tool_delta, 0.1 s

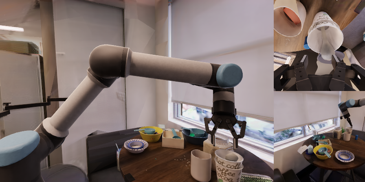R 316 226 475, -23 88 -42, 84 -3 -54, 52. Camera 414, 0 6 100, 100 1 0

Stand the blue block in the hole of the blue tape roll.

R460466541512529539501
